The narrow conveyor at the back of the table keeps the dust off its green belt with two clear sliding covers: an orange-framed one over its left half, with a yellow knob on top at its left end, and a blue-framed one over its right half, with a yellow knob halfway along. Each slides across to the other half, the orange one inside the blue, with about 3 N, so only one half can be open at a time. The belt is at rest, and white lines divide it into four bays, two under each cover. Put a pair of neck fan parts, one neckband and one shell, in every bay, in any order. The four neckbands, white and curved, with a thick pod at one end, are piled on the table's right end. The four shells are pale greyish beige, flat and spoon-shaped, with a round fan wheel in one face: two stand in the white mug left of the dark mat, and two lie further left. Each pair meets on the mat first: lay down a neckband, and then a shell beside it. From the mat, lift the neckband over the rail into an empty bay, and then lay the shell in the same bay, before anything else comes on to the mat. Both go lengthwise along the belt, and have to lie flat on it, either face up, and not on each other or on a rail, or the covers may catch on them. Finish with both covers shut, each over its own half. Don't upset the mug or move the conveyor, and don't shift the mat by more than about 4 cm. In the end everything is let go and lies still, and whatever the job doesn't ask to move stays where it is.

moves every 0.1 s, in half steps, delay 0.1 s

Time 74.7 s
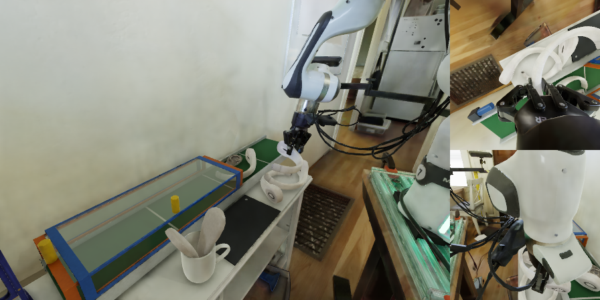C525 R563600449482598492415480451029e602443394

R414476394521412501490
R422480398523404500490
R428482406524400502490
R434484414524396502490
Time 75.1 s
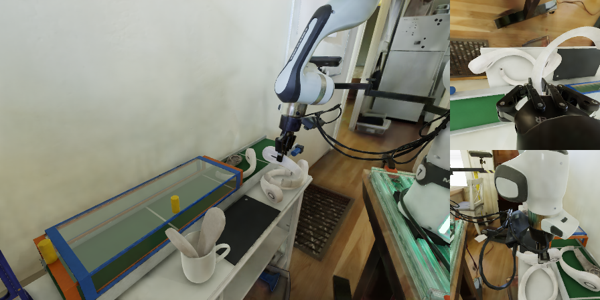C525 R550599434485599492441484421029e598441389

R434486417522394503490
R434486420521394501490
R430486422521392501490
R429486424520392503490
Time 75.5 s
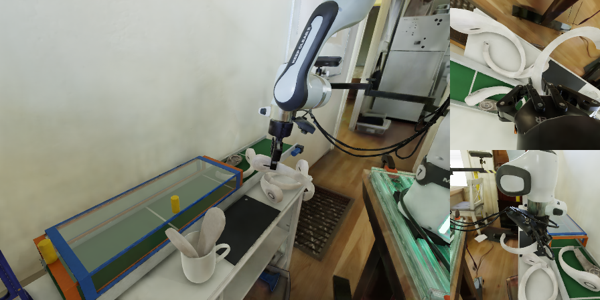C525 R539598420490599493491492401029e594440384

R429486424518390504490
R428488426517390502490
R427488428514390502490
R420490425514390502490
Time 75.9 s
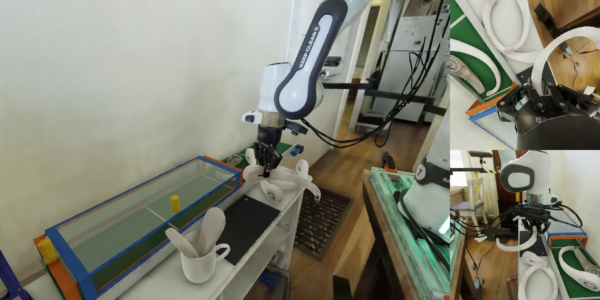C525 R528598407494600496545499411029e589440380

R416492426510392500490
R412498421509392498490
R408504419508394497490
R403514416505396496490
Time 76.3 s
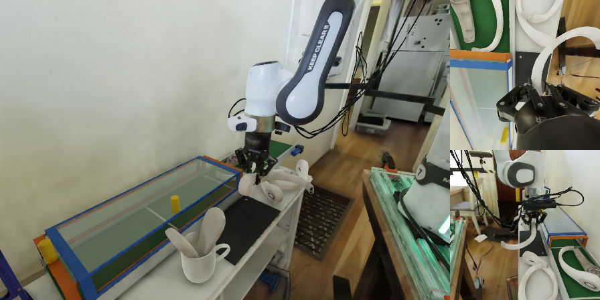C525 R516596392496600499588503453029e584441376

R399524411504400495490
R398546412502408496490
R397564415502414496490
R411590437499438496490
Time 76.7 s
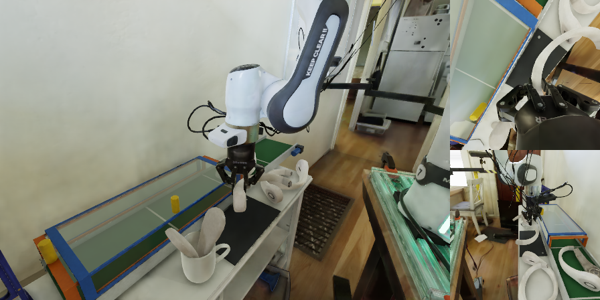C525 R505599379498600501600502494029e577444375

R426606459498458497490
R447604483497478500490
R464596500498486501490
R472578503500492503490
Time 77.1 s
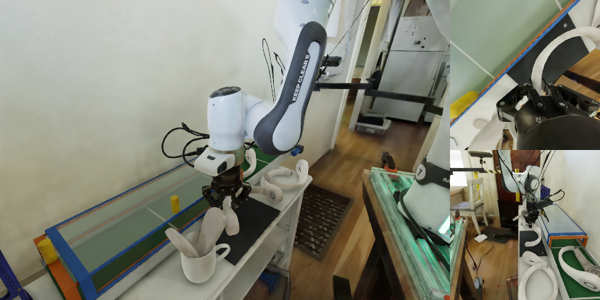C525 R497611372501600500599499514029e566454376

R474562502498494504490
R477538500499496506490
R479520499498498507490
R483510498498498507490
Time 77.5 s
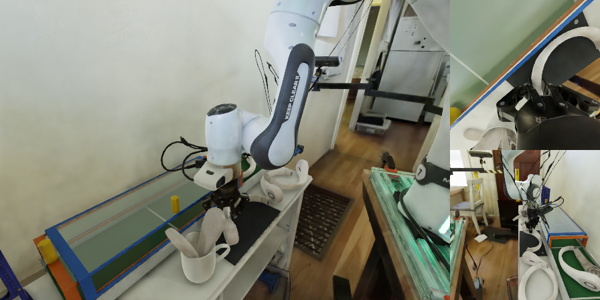C525 R497620373503600500599497516029e561461377

R485504497499498506490
R485502497499498506490
R488502497499498506490
R488502497499498506525
R488502497499498506525
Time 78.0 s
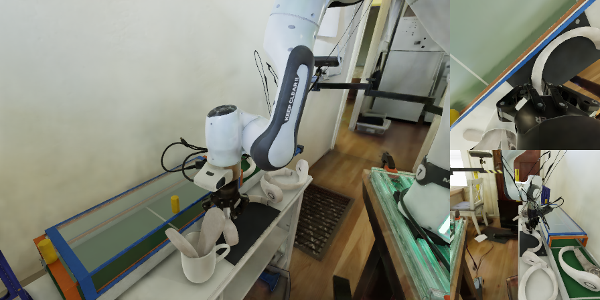C525 R497620373502600500599498516029e561462377

R486502495499498506525
R486502495499498506516
R489504496499498506506
R493504498
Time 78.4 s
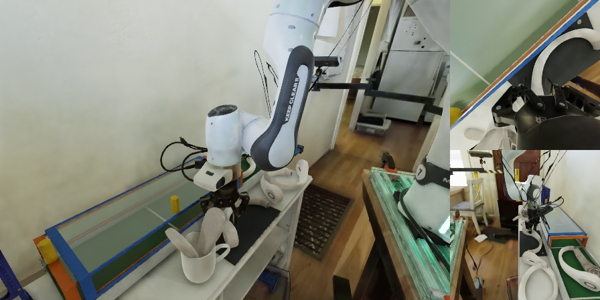C525 R496620372501600500599499517054e560462377

R497504500
R500504500
R502504499
hold
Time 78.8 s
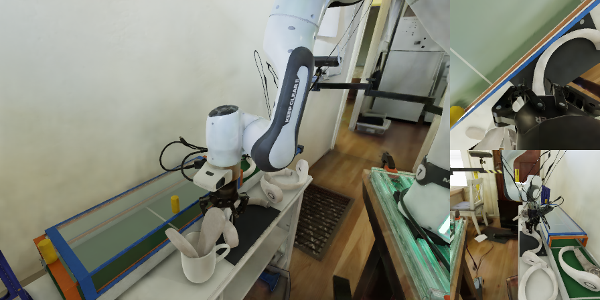C525 R495620372499600500599500517054e560462377

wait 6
R506484501
R511470501
R513430500
R512392499
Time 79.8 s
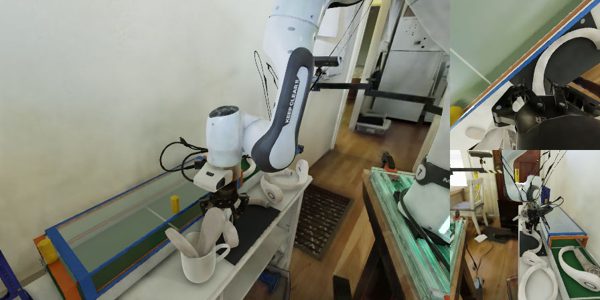C525 R495620372499600500599501517054e561461377

R511348489499512498517
R514320482499522496517
R500316464500540493513
R490326450498554491500
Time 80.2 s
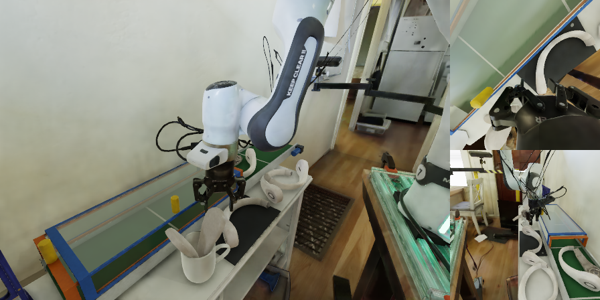C525 R490599370496600499600504507071e570450374

R483360422498568491500
R481390399498578491500
R474426384497584490500
R467448374496588491500
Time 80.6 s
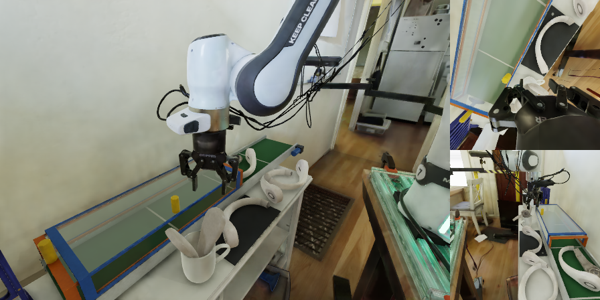C525 R485582360496600499597503477071e577442366

R460468375496592491500
R454480381496594491500
R450492385494594489500
R445502386494596489500
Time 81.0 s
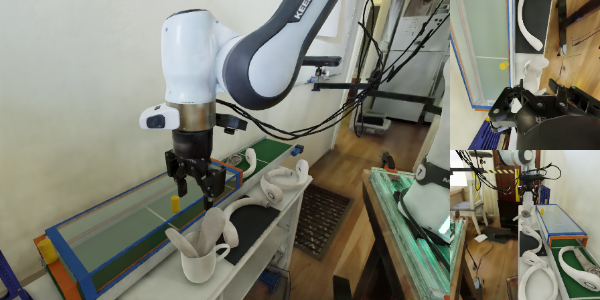C525 R478576341496600498577502436071e574442358

R441510384493594488500
R440516382493594488500
R439528381495592486500
R439538381495592486500
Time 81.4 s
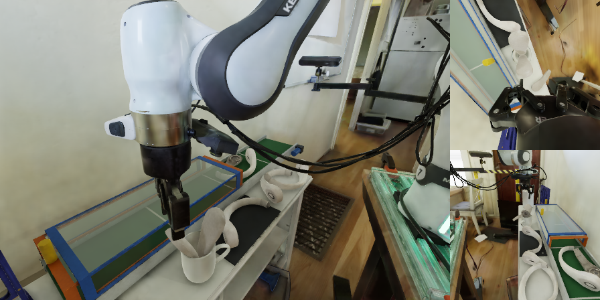C525 R469577323496600497540499408071e567447352

R438560383495588486500
R439580388495584486500
R446610403496576488500
R450632415497570487500
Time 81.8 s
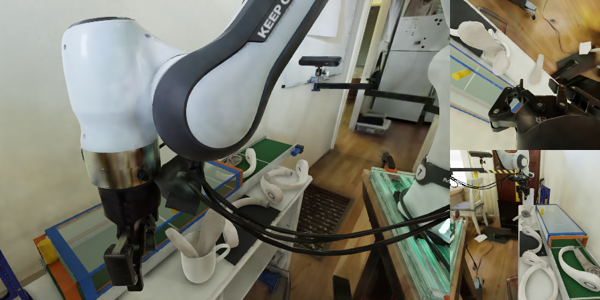C525 R461584306497600496498496400071e558457343

R464642440497548490500
R470644457497528492500
R483618475496516495500
R493590488498510497500
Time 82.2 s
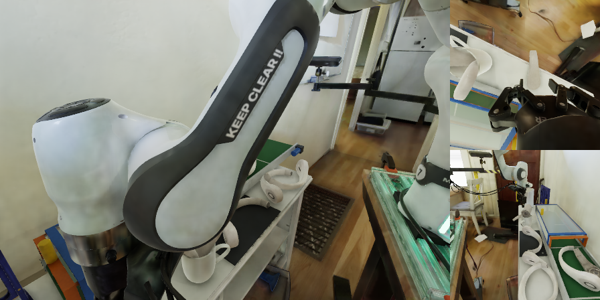C525 R457604298500600496476496403071e549472336

R496548491498506497500
R496516491498506497500
R494498489
R497494490
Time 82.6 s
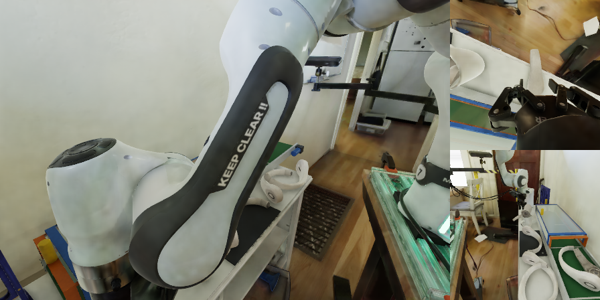C525 R457614298500600496474496403071e546479335

R503496490
R506498491499504496500
R507500492
R506500495
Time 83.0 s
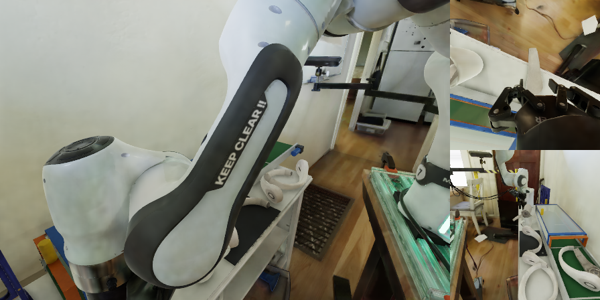C525 R456613297499600495473495404071e546480335

R504500499
hold
hold
hold
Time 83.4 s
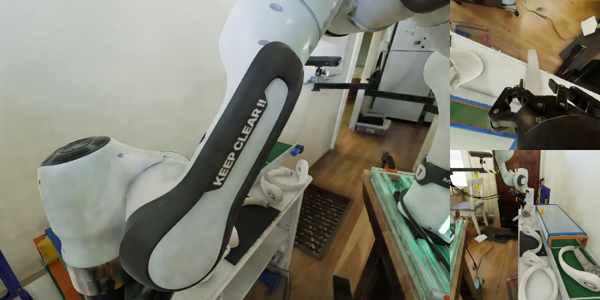C525 R456613297501600495472495404071e546480334

hold
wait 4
R499526496501490502500
R498552491501482502500
R497574490502482503500
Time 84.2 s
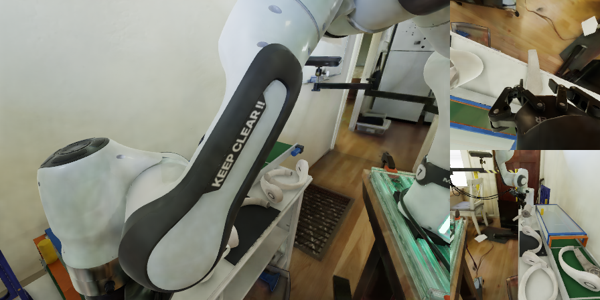C525 R457614297501600495473496404071e546481334

R494586492501484504500
R489578496502488506500
R483566498500492507500
R483540501500492507500
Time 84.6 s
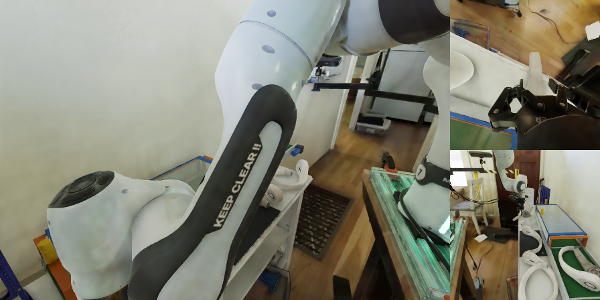C525 R459625295503600496477497403071e544488333

R483520501499492508500
R486504501500492507500
R487498503500494507500
R490498503500494507500
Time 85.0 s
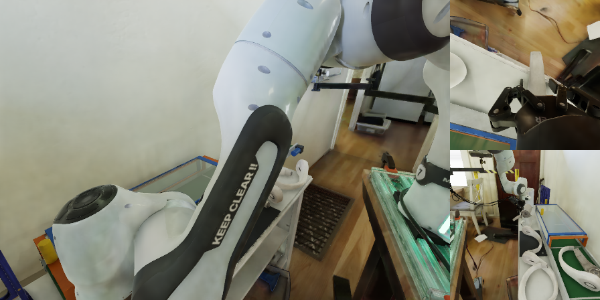C525 R458629295503600495477496403071e543492332

R492500503500494507500
R494500505500494507460
R494500505500494507460
R495502504500494507460
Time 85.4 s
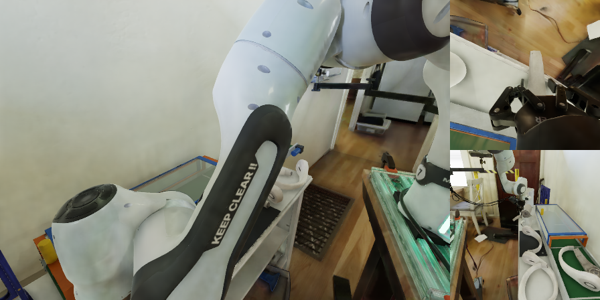C525 R458629295503600495477496403062e543492332

R501498504501494504460
R502500503501494504460
R504500505501494504460
R509490506501494504460
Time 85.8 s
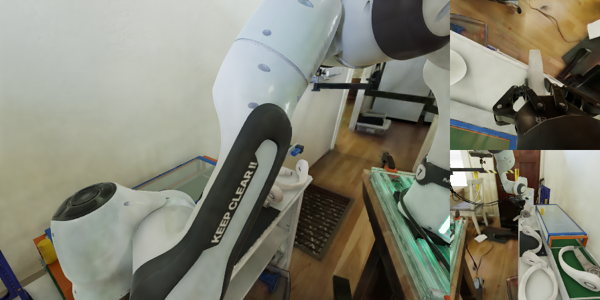C525 R457628295502600495478496403048e543491332

R512478506501494504490
R513456507501496504490
R513434507
R513410507
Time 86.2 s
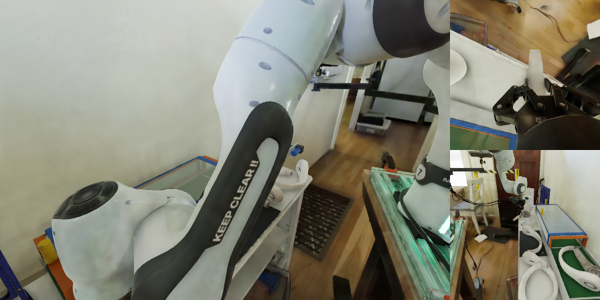C525 R457627295501600495478496402048e544490332

R516394508
R517404509
R519418508
R523446507
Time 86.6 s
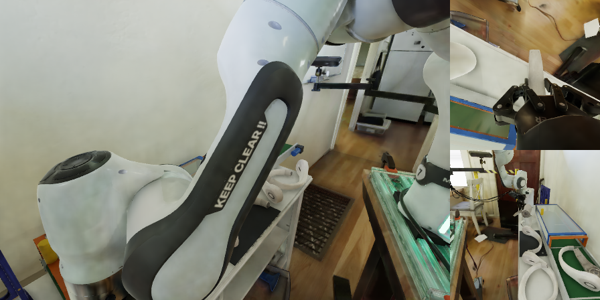C525 R454614295498600496479495402048e546482333

R525468506
R526484505
R525490506
R524490505
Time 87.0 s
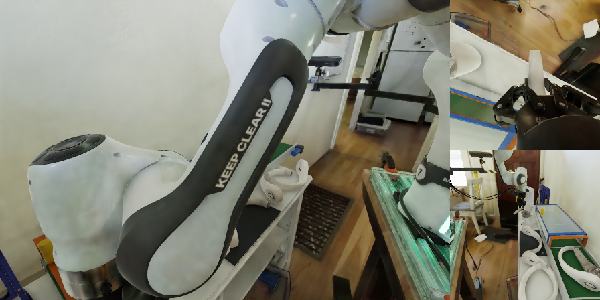C525 R455611295498600496480496402048e547479333

R521488504
R518486504
R512486503
R510490503
